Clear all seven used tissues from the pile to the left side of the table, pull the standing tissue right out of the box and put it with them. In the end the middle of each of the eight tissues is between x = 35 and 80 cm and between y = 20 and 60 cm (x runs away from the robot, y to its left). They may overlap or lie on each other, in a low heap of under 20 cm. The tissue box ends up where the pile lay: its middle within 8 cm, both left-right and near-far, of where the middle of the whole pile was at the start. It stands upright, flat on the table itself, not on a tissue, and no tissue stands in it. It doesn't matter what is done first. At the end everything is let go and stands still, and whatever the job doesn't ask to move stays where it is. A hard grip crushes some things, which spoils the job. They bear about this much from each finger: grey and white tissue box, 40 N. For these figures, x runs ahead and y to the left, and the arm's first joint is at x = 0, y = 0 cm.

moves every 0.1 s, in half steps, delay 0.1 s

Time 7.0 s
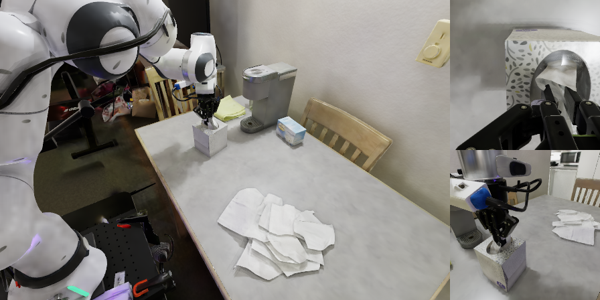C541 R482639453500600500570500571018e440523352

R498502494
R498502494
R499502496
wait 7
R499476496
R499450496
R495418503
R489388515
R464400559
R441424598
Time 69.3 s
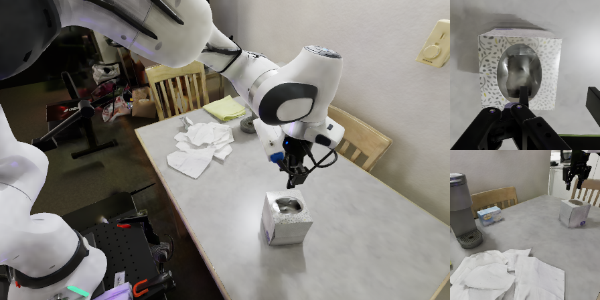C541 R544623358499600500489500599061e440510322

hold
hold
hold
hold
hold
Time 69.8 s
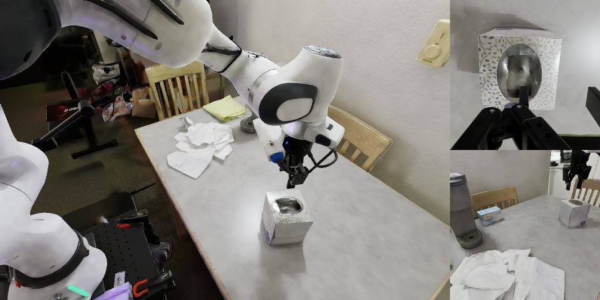C541 R544623358499600500489500599061e440510322

hold
hold
hold
hold
hold
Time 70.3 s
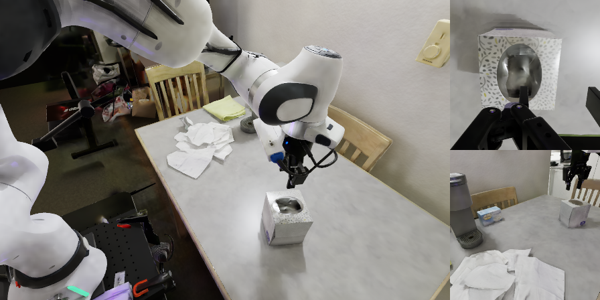C541 R544623358499600500489500599061e440510322

done
